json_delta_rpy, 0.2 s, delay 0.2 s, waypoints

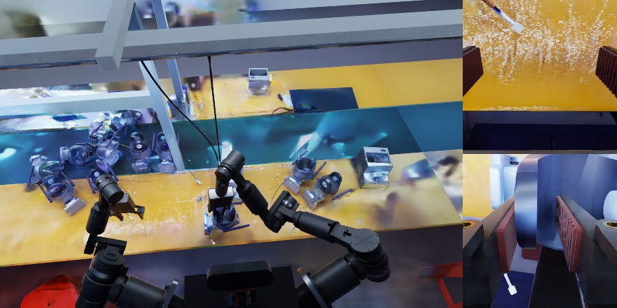R 320 57 205, 5 10 -99, 10 -99 -10, 27. L 368 471 108, -1 1 -100, 0 -100 -1, 86. Camera -151 13 1350, 56 -3 -83, -8 -100 -2

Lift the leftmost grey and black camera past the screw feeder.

{"right": {"position": {"x": -5.2, "y": 67.1, "z": -27.8}, "rotation": {"roll": -0.1, "pitch": -0.5, "yaw": 0.5}, "grip": 0.00}, "left": {"position": {"x": 0.1, "y": 0.0, "z": 0.1}}}
